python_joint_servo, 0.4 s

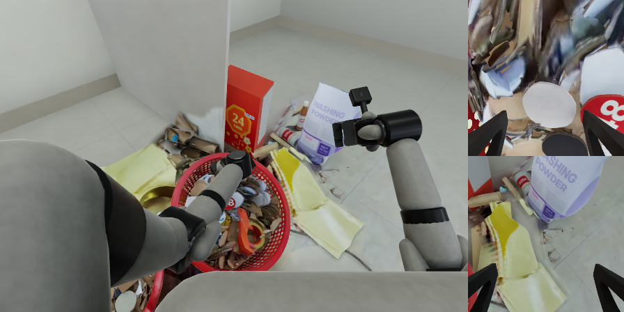R joints 0 20 4 -126 7 73 -1, 591 -284 477, 75 -13 -65, 2 -98 22, 89. L joints -13 -7 -22 -63 -71 49 -56, 579 101 241, 21 10 -97, -86 -45 -23, 68. Torso joints 178. Base. Camera 65 60 914, 70 0 -72, 0 -100 0
right.servo_j([-0.005, 0.349, 0.075, -2.203, 0.121, 1.268, -0.024])
right.gripper.move(0.089)
left.servo_j([-0.234, -0.115, -0.383, -1.102, -1.232, 0.858, -0.984])
left.gripper.move(0.068)
torso.move(0.178)
base.move(0.000, 0.000, 0.000)

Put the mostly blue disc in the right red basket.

right.gripper.move(0.088)
left.servo_j([-0.183, 0.212, -0.547, -1.611, -1.214, 1.045, -1.244])
left.gripper.move(0.069)
base.move(0.000, 0.000, -0.001)
